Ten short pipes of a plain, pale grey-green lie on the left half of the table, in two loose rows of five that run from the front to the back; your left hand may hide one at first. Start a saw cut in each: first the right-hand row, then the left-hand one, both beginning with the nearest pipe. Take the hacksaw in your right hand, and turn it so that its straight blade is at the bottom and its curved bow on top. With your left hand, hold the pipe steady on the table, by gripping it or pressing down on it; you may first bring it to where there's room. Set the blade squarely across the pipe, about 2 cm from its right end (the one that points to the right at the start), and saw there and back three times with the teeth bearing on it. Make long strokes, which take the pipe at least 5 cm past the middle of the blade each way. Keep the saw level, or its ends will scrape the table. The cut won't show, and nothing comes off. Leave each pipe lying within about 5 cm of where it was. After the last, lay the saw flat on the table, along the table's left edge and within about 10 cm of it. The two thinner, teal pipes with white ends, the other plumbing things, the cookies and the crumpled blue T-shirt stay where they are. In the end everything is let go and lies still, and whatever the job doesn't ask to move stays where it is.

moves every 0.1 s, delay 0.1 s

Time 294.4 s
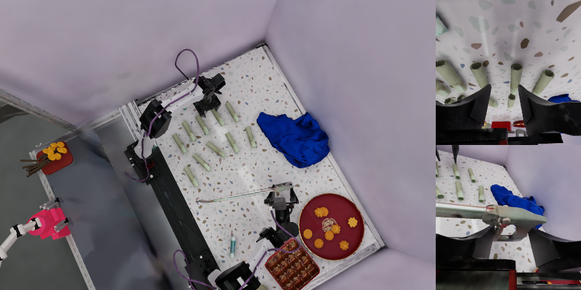C581 R564822259498509600592462506071 L487853347498600499585502553058

L516505504501500499500
L514506503
L513509503
L512508502502501497500
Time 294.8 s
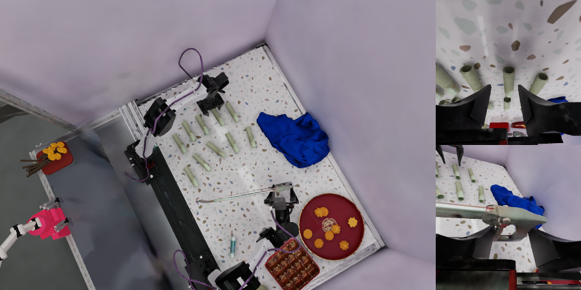C581 R564822259498509600592462506071 L489856348497600498585503553058

L512506503503501497500
L510507501502500497500
L506510498
L503512496
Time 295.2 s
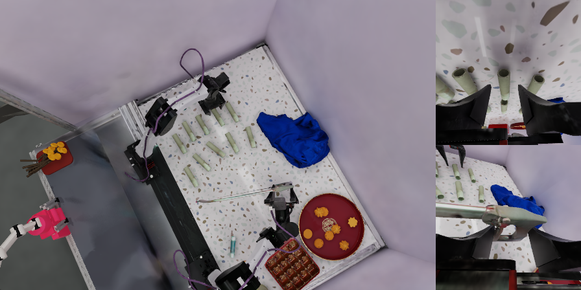C581 R564822259498509600592462506071 L491857350500600500585500553058

L503509496
L503508496500501501500
L503508496499501501500
L502508495
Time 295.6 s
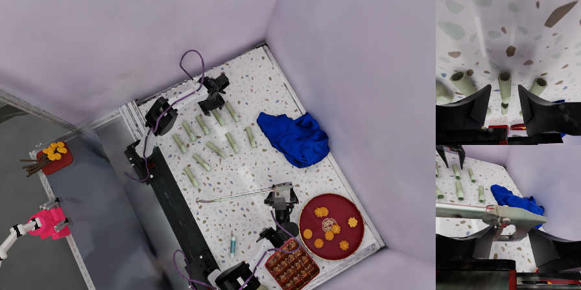C581 R564822259498509600592462506071 L491860349500600500585500553058

L503506495
L503503496
L503502496
L503502496
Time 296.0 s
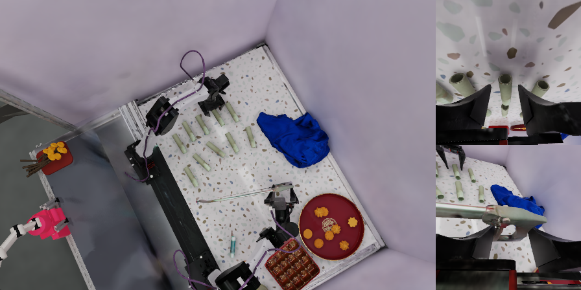C581 R564822259498509600592462506071 L490861349499600499585501553058

L503502496
L503502496
L502502497
hold
hold
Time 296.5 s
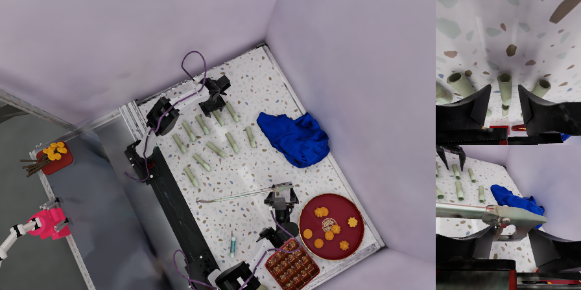C581 R564822259498509600592462506071 L491861348499600499585502552058

hold
hold
L500500501500499500460
L500500501500499500460
L500500501500499500460
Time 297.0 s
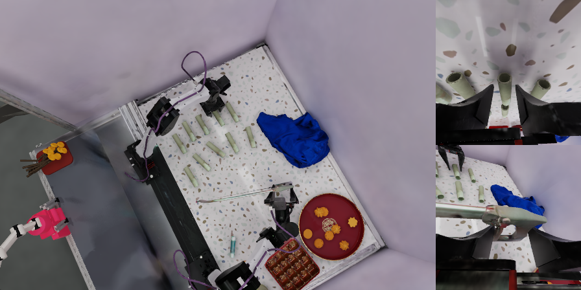C581 R564822259498509600592462506071 L491861348499600499585501553036

L500501501500500500475
L500500501500500500476
L500500501500500500476
L497492498499500502490
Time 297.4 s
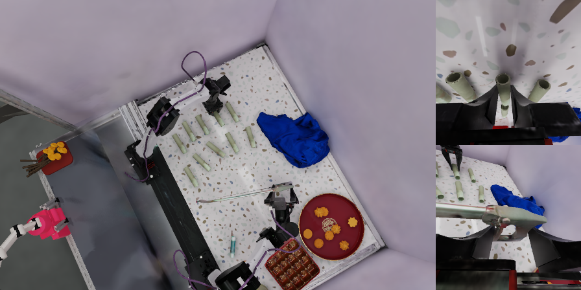C581 R564822259498509600592462506071 L491861348499600499585501553025

L493483495497500503490
L495470494498499503490
L500457495
L511455490502501497490
L519457482503503495490
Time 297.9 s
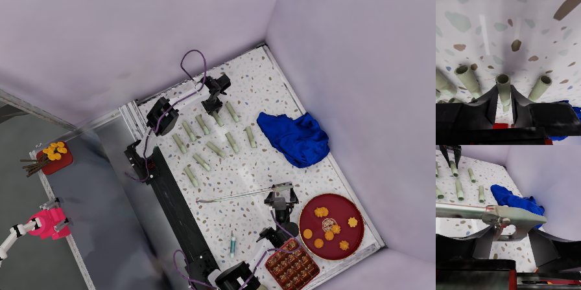C581 R564822259498509600592462506071 L491857347496600497584505554025

L522466469503505494490
L525468464504506493490
L526468463505506491490
L523472463504505491490
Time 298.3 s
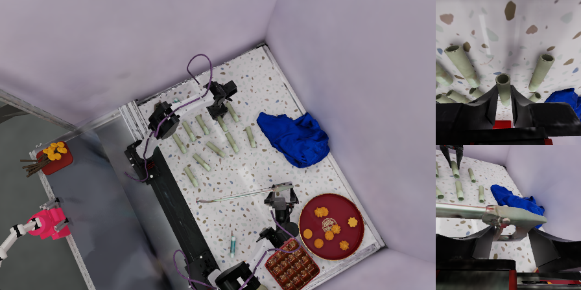C581 R564822259498509600592462506071 L497853338497600498587503548025

L521477463504505492490
L522480463503504492490
L523480463503505492490
L523479463503505492490
